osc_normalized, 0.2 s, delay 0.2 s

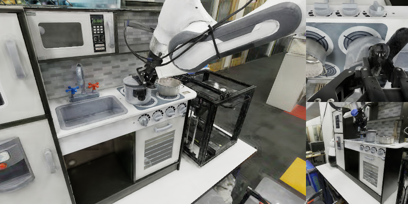R 618 112 637, 46 -7 -88, 14 99 0, 28. Camera 115 531 916, 65 -58 -48, -65 -76 4

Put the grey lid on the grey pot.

[0.002, 0.000, -0.018, 0.000, 0.000, 0.000, 1.00]
